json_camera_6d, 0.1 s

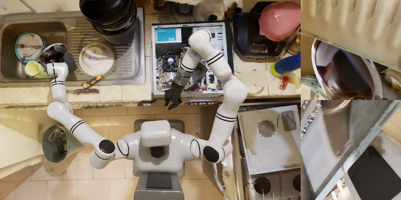R 82 26 849, -29 72 62, 60 65 -47, 20. L -588 -206 1156, -46 -20 87, 22 92 32, 20. Camera 1083, -4 -7 -100
{"right": {"position": [0.082, 0.026, 0.849], "rotation": [0.746, -0.235, 0.623, 0.598, 0.649, -0.471], "gripper": 0.020}, "left": {"position": [-0.588, -0.206, 1.156], "rotation": [0.861, -0.341, 0.378, 0.222, 0.919, 0.324], "gripper": 0.020}}

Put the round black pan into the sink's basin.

{"right": {"position": [0.082, 0.026, 0.849], "rotation": [0.746, -0.235, 0.624, 0.598, 0.649, -0.470], "gripper": 0.022}, "left": {"position": [-0.588, -0.201, 1.099], "rotation": [0.858, -0.337, 0.389, 0.216, 0.921, 0.323], "gripper": 0.022}}
